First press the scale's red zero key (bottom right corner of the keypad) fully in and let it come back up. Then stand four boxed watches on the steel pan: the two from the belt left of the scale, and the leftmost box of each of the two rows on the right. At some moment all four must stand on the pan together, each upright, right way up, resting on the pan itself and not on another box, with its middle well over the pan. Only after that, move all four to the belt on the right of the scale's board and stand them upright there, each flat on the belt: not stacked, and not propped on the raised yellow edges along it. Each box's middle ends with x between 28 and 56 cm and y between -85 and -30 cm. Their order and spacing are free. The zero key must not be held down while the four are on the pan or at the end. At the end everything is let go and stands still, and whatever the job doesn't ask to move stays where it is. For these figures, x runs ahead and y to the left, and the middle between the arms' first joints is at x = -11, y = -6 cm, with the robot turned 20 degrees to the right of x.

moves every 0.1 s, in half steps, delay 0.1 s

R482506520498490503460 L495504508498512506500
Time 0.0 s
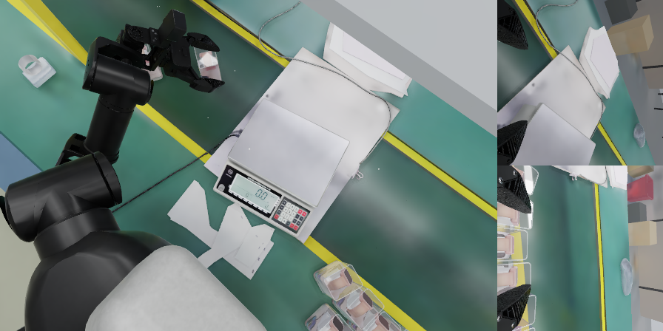C577 R586697192557558557570501429092e477687143 L486697362579559514516501401092e404684285

R465514539495482504460 L488506514498524513500
R438524565491470506460 L479510529500540522500
R422532583487462508460 L474514533501550527500
R412536593485456509460e537480443 L467518543505554532500
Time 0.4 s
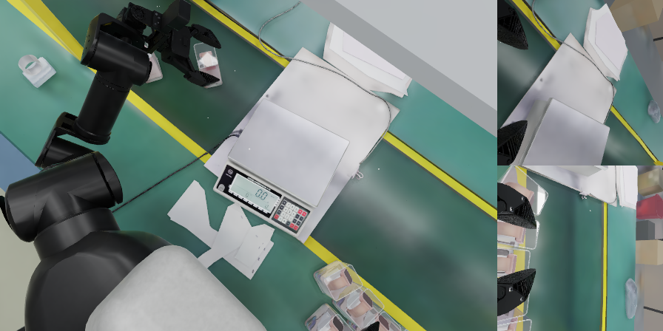C577 R575702203543564563582501443045e480685138 L482699366572569493489501401092e400675299

R407536597485454509460e553482451 L468518541506558530500e471392617
R406538599486454507469 L467518543509556530500e481384609
R409538598485454505484 L460522546514556533500
R410544597483454503500 L463522542515558532500
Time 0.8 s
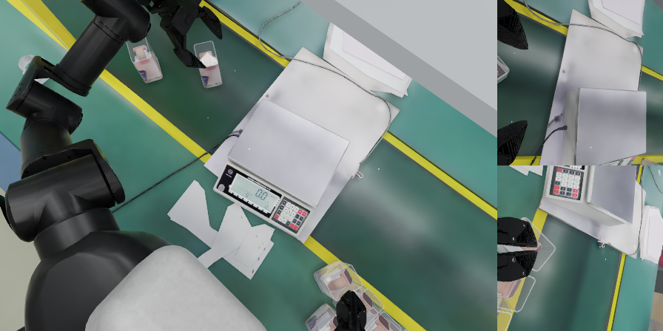C577 R559708221521572566595501468001e490683131 L477701373552582474452502412092e397658318

R411546595484454502500 L466518545518558526500
R417548589486456500500 L467516543521556523500e536404562
R423552584486460500500 L467516543523556523500e544420550
R447550559489472498500 L456516545526554522500
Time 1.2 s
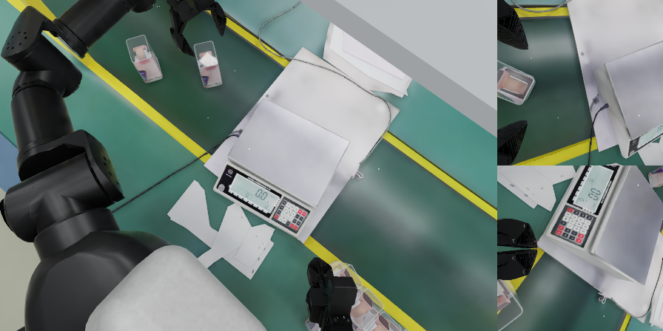C577 R541718239500579561600501499000e506682134 L471705381524593471419502441092e404642331

R468544539492482497500 L468516539523552515500
R485528516496492499500 L486510529519540508500
R496508507e489508510 L496506521514528504500
Re487506506 L497502512506514502500e510486507
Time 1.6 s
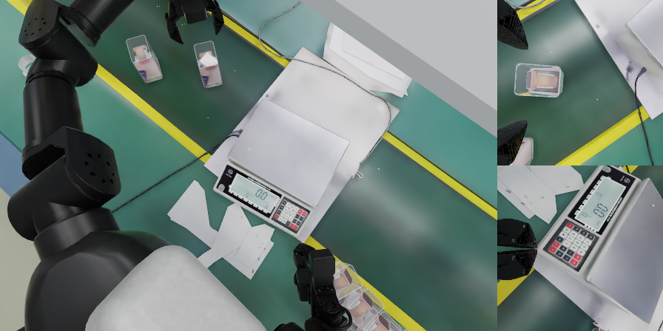C577 R535725246495582557599499510000e512683139 L464708389504598483403500474092e413639335

Le501486506
L493500503
hold
hold
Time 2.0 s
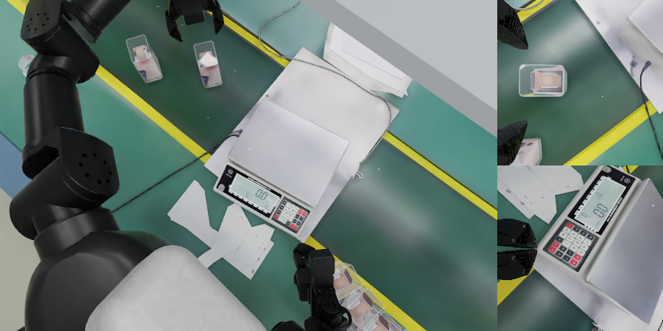C577 R535726246494582557599500510000e511683140 L465708389504598483403500475092e414637336

hold
hold
hold
hold
hold
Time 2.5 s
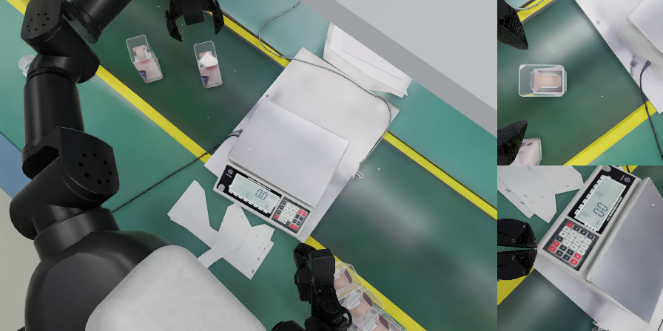C577 R535726246494582557599500510000e510684140 L465708389504598483403500475092e414638336

hold
R497514512 L503526499
R492528523 L508552498
R489534528 L511574490
R489536528 L513580492
R491536528 L506572494
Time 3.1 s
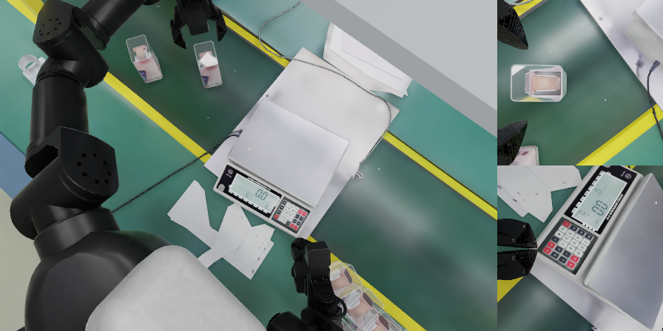C577 R534731250494582557599500510000e508685143 L466719389504599484403500476092e418641335

R491538528 L505560496
R496534524 L503550499
R500530519 L504548498e527508499
R504518512e487506513 L502526497500498500460e512504500
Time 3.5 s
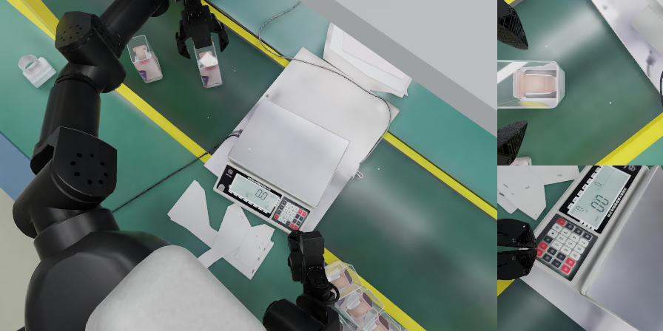C577 R533738255494582557599500510000e506687147 L467731389505598483403501476092e425645335

R500510507e489504510 L497508498501500503460e497504498
R501508506 L498500499500500500460
R502508504 L500498500500500500470
R502506504 L500500500500500500475
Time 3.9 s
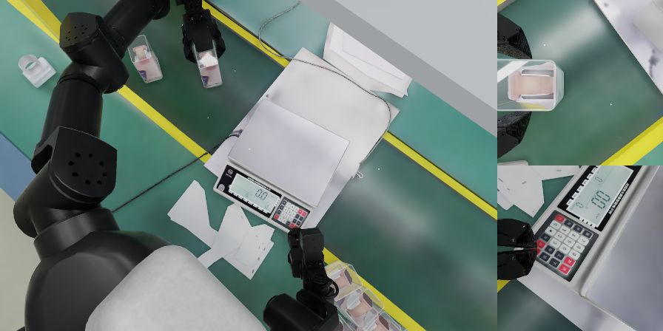C577 R533741257494582557599500510000e504688149 L467733388504598483403500475066e426646335

R504506505 L500500500500500500475
R502504504 L500500500500500500475
R503502502
R503502502
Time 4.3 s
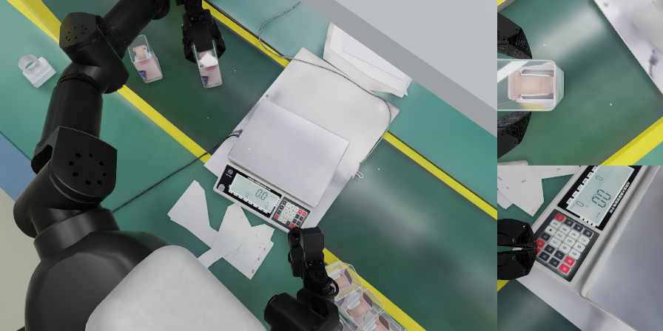C577 R533741257494582557599501510000e504688149 L467733388504599483403500475066e424645335

R502502504
R502502504
R503502502
R503502502
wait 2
R503502502
R503502502
R503502502
hold
R499494497 L501470498
R497486493 L502442497
R498458492 L513412477
R497436493502500501500 L525398452
R509412465508514498540 L538406420502502501490
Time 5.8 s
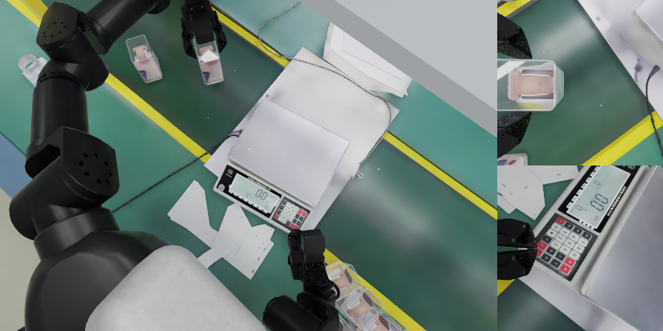C577 R533734255494582557600501509000e503687146 L471717383506598483404501473066e414638335

R511402428514528497540 L546422401502500504490
R513420393518538498540 L550440384
R514438373523544498540 L553450379502502504490
R515462354520550499540e248430428 L554462378501500503490
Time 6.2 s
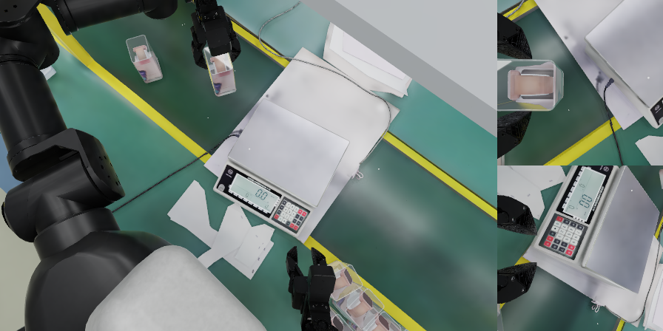C577 R536718241508575566599499489043e490683137 L481704365506598483404501471066e404624335

R513476346518554498540e231390465 L556470379
R513490338517556497529 L565474373500500500490
R514496332515556495517 L580472368499498494490
R514504332513556494507e388330470 L584476364497500493490
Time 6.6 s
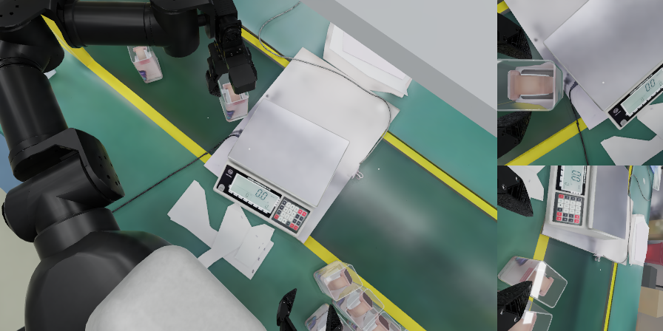C577 R541709210541558570587500450091e441660129 L493697338503599485405498468066e408631335

R510506339512552493500e442342450 L582484365496500495490
R501514374506538494500 L575492367498500496490e595562498
R498514408504526498500 L570498371e602540498
R501506455503514499500e505462474 L550506401498502499490
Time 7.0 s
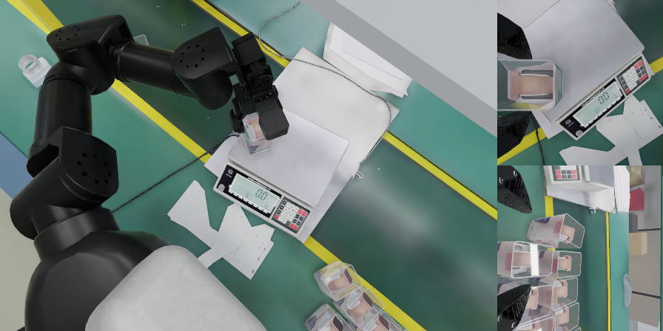C577 R543708185563550560569500427093e429637125 L508695313506599485406500465066e422647334

R498506484e519472460 L537514426
R495502504 L519510464
R496502502 L506504487
hold
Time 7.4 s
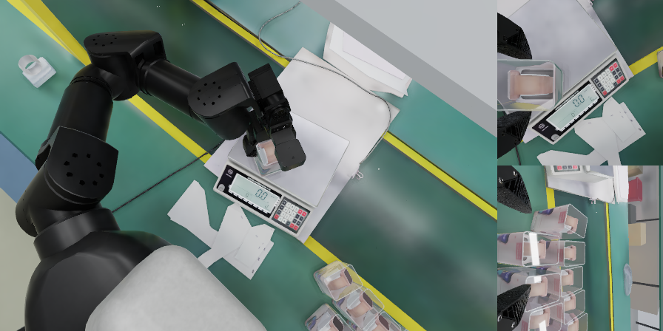C577 R543709182564550558567500426093e430633121 L513697304506598484406500466066e432650333

hold
hold
R515514517501502498486 L500510500
R531530530501504498486 L500520500
R530538531503504499488e545548468 L498528499
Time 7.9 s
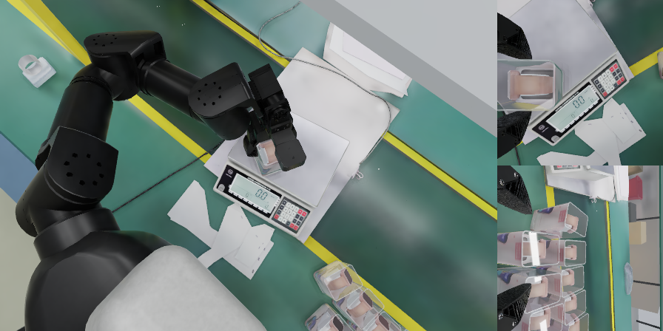C577 R545712184565550557566500425087e432635121 L513698304506598484406501466066e432650333

R522538524501502498495e551534459 L498528499e496480509
R506536513 L497516498499500502523e500470514
R501524506 L497502505503500502523
R500520500e531500470 L499500502502500501520
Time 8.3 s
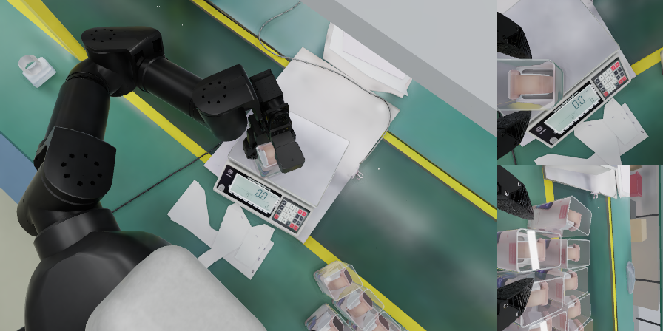C577 R549719188566550556565500424078e440643115 L513702304506599484406500466079e431647334

R501520503e540496461 L498500499500500500509
R495524504 L498474499e505466515
R497522501 L498446499e510450518
R500520500 L491444518
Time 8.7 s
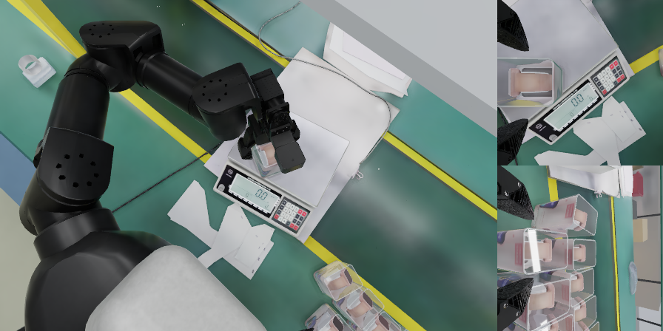C577 R549723188566550556565500424078e444643111 L513697303506598483406499465089e430643336

R500520500e524506485 L479462525
R501520503e526504482 L448484554504500501500
R498522503 L422500575e391428505
R500512500502500501462 L402512594505498503500e370402494
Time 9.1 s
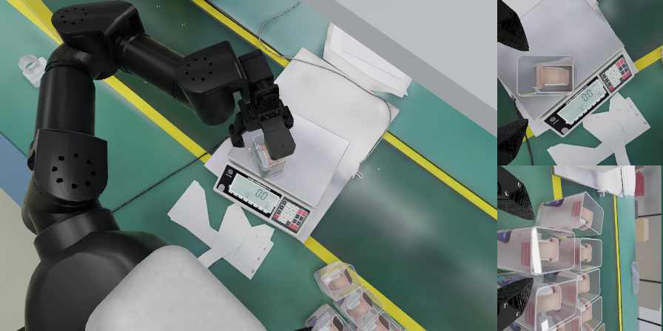C577 R549727188566550556565500424078e447645110 L503693312506599484406500467089e419632337

R504504498500500500462 L395514606508498503500
R504498498500500500469 L389518607508496503500
R503498499500500500475e512496489 L386520607508496505500
R503466499500500500475e507474483 L386526605507498507500
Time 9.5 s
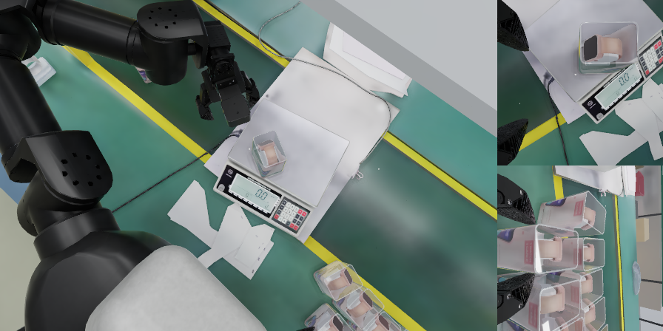C577 R549728187566550556565500424066e448643109 L483696332506599489405502468089e398611332

R500436500500498500475 L385528602506498506500
R503394502 L384528603504496505500e473430465
R503372499 L384530603504496505500e484444473
R502368501 L383530602506496506500
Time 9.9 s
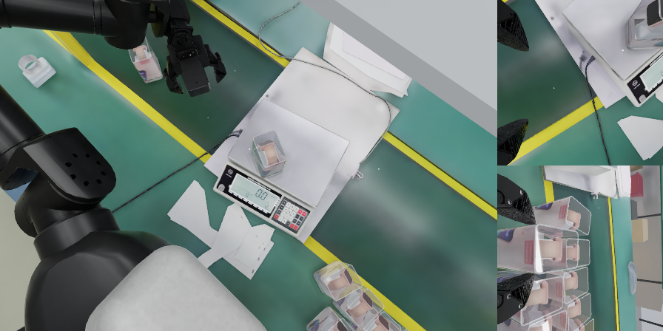C577 R549710188565550557565501424066e447633106 L462701352505600492405502468089e390598325

R501380498 L385530599506496506500
R502418508499490497490 L385530599506496506500
R502450518499480497490 L388530598504498505500
R503474535498460499490e569490457 L389530597504498505500
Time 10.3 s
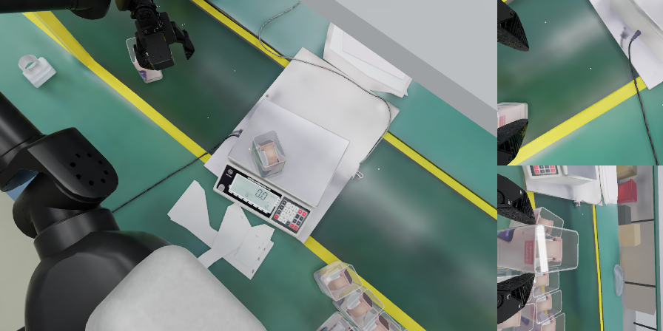C577 R549693189561550561570501429066e449622103 L441706372502600496405501469089e389597325

R504480553499444497490e605508442 L390532598505498503500
R508486560499436494490 L392532594505498503500
R511486567499434494490 L394530593505496503500
R513484575501432496490 L418524573
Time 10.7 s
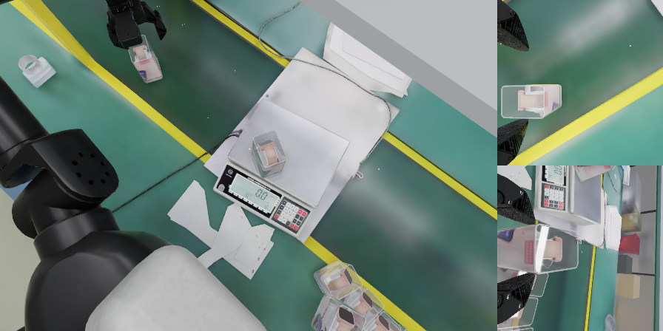C577 R548691200533550580592502460066e468624095 L422711389501600499405501469089e392603328

R514486581501432496490 L438518555
R513488590501432496490 L471510529
R512486599501432496490 L492504512
R511490615499434497490
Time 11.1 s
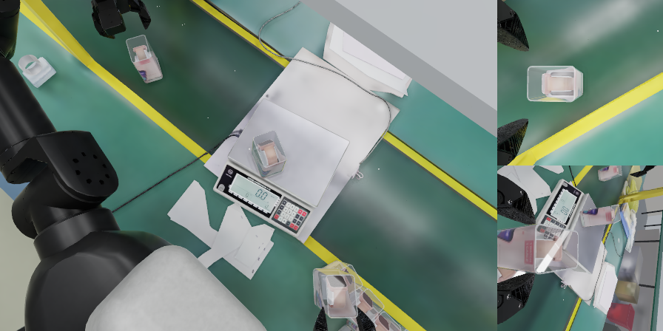C577 R548689220486549586599501516066e513625099 L412714398500600500405500467089e396613332

R512496628498436499490
R510502634498452499490
R512506635497470498490
R509506635498486499490e587468655
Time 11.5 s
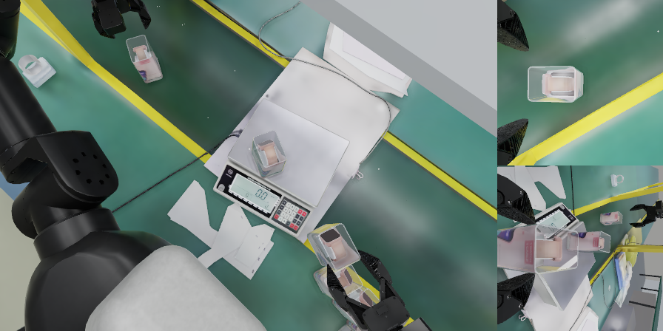C577 R551688247458550576588501548066e552613127 L412714398500600500405500467089e396613332

R509500642e561484643
R509506640
R508504641
R509504642
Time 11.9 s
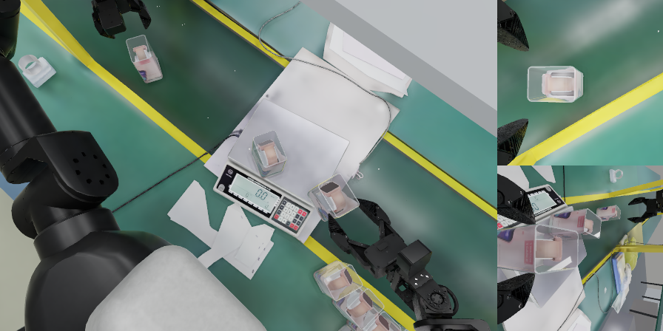C577 R553689272457550575587501550066e562611153 L412714398500600500405500467089e396613332

R509508642
R508514637
R507518631
R507526598
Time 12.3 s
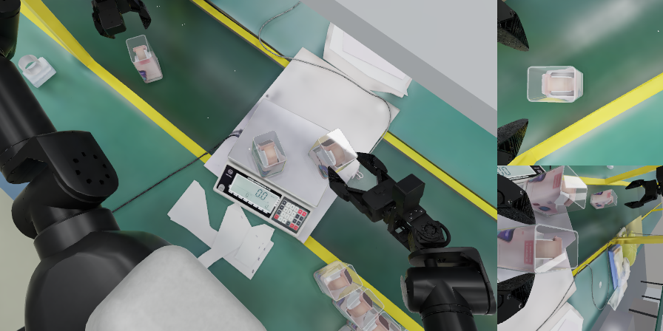C577 R555692304456550575587500550066e563618180 L412714398500600500405500467089e396613332

R504532567
R504522531
R500502512
R502492504
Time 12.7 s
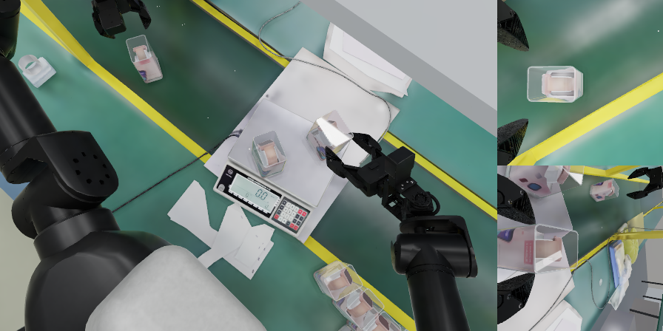C577 R555697312457550575587500550066e560623191 L412714398500600500405500467089e396613332

R501492503
R501492503
R501492503
R501494503
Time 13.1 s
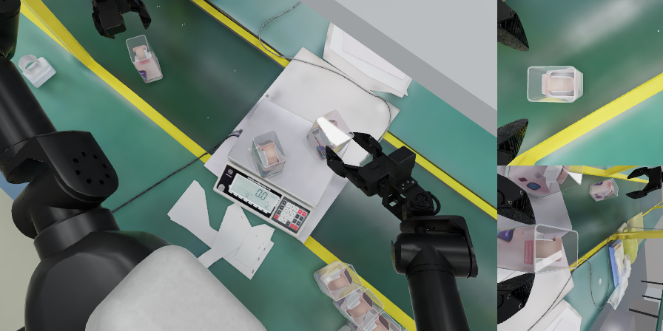C577 R555697312457550575587500550066e560623191 L412714398500600500405500467089e396613332

hold
hold
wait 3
R500510500 L504526486
R500522500 L510554473502498501500
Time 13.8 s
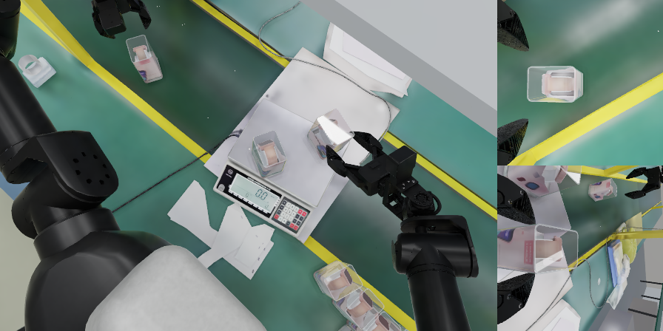C577 R556696312457549576587500550066e560624191 L413716398501600501406502467089e396613332

R497532498 L503568471
R494534498 L499566480
R495522497498498499523 L496560492
R495510497498498499523 L495556497
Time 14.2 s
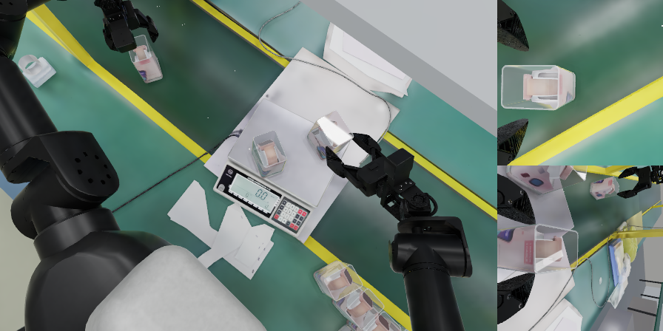C577 R556700312457549576587500550067e559626192 L415727395500600501406501467089e396615332

R497504498498500499519 L494532498499500502460
R497506498497500501508 L497510498499500502460
R497480498e506494487 L494498501500500500460
R499452497e510478478 L497498501500500500475
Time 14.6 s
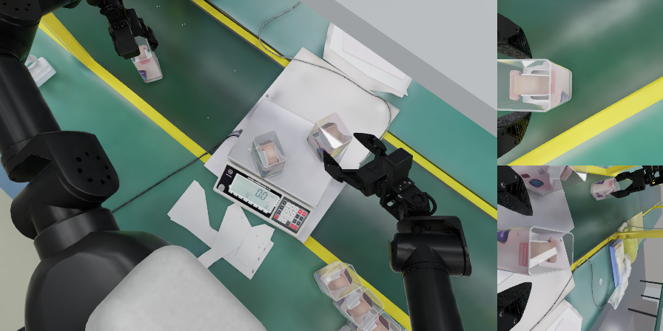C577 R556699312457550575587501550088e560625190 L414733394500600500405500467066e397618333

R498444484501508498505 L504478498502498501475
R496462466498516496505 L512460493502498501475
R489492419492534497500 L546446473500496500490
R485510387488550497500 L583444457500492500490
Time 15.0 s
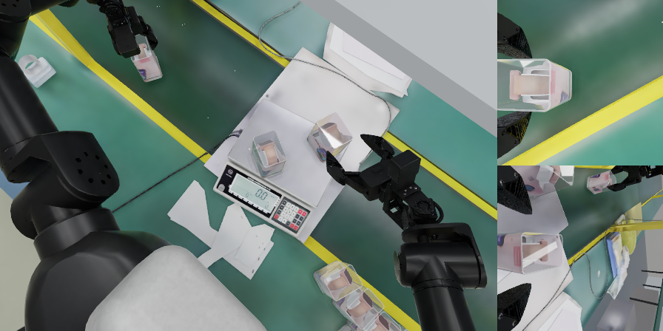C577 R557690306470551581594499535092e563618177 L417727392498600501407498464066e395612331

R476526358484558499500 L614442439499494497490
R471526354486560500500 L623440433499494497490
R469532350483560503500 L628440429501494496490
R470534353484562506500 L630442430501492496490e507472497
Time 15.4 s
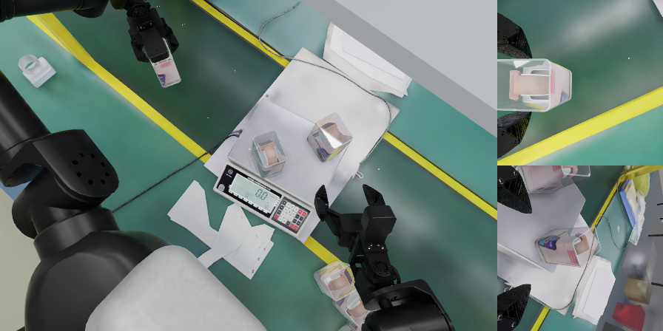C577 R556695277509560579599499489092e562614152 L440716379498600501409499458066e393604329

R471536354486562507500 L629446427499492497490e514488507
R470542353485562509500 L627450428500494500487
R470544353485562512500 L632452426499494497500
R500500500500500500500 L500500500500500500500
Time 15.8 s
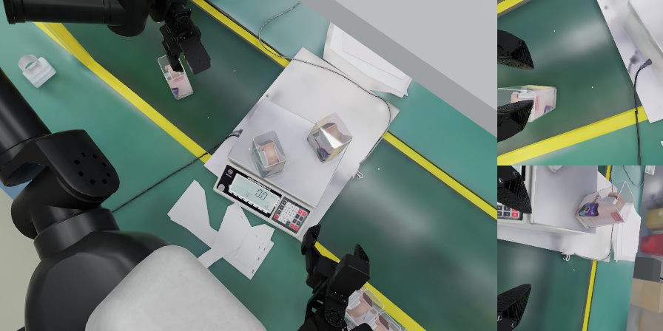C577 R554701247542568561582500443092e559618137 L464706365497600500413498450041e394603329

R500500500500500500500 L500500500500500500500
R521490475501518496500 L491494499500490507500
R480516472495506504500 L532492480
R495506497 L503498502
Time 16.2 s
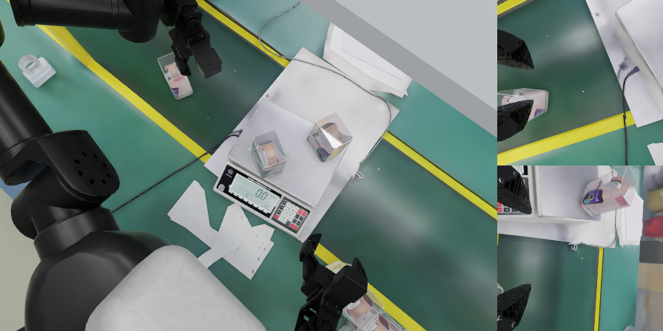C577 R554700247542567561582500443092e558620135 L464706365497600500413498450041e395604330

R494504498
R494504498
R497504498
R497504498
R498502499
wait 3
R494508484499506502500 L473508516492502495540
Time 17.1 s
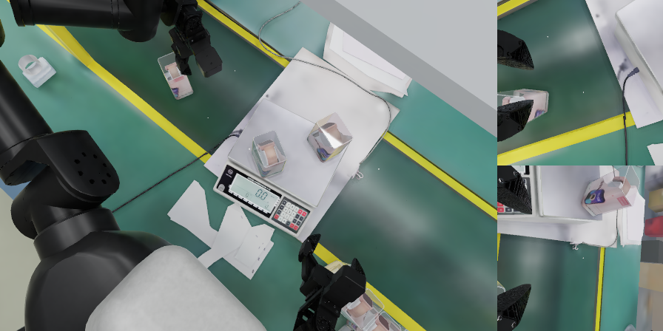C577 R554700247542568561582499443092e557621135 L464706365497600500413498450041e395604330

R490514467498512503500 L446518534482504488540
R482524447495518508500 L409526562474502488540
R488516463496514507500 L428520548482500491524
R484518459496516507500 L423526552479500491512
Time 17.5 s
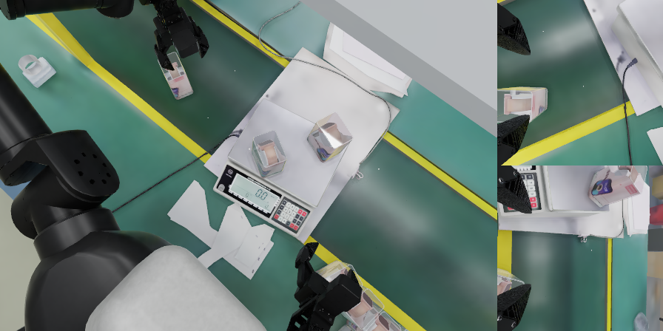C577 R552703241545570555577500436092e556623133 L455709372506599486411500455084e395605330

R492510468496512502500 L444522530481504490505
R487522429494528506500 L434526543486498493500
R491528389495552508500 L437522538479502491500
R480536391494548513500 L455520528488500497500
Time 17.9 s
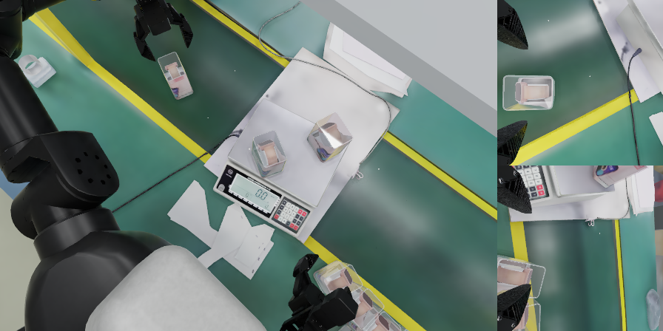C577 R551706229554572544563500423092e554626130 L443712378513595472409500458093e398614333

R482530419493534510500 L489512517
R491514458497518505500 L501498506
R494506487
hold
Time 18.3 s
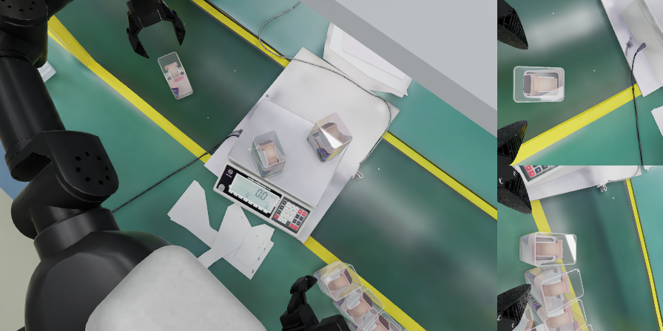C577 R548710215557577530546500411092e551631126 L439714381514594469409500458093e402623334

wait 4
L507528486
L514554471
L504570469
L496568481
